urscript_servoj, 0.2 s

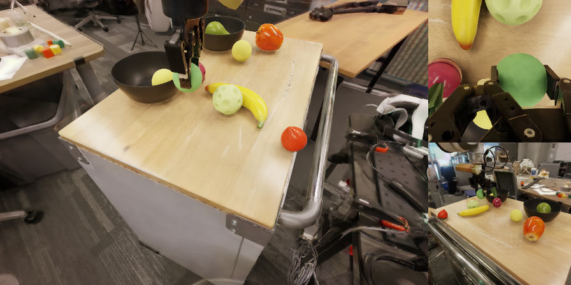R joints 18 17 -9 -109 4 127 -3, 610 107 77, 1 1 -100, -17 99 1, 50. Camera 407 443 300, 27 -62 -73, -91 -40 0
servoj([0.3164, 0.2968, -0.1595, -1.9111, 0.0759, 2.2222, -0.0579])
rq_move(108)

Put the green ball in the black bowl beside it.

servoj([0.3219, 0.2612, -0.1653, -1.9280, 0.0568, 2.1878, -0.0438])
rq_move(224)
